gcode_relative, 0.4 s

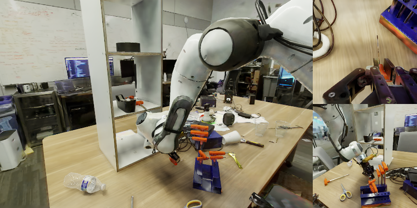R 591 -62 63, -5 -58 -81, -99 11 -2, 12. Camera 80 429 587, 78 -55 -29, -58 -82 -1

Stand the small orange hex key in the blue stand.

G91 G1 X-30.7 Y15.3 Z61.3 A10.9 B-0.7 C0.0 S0.0
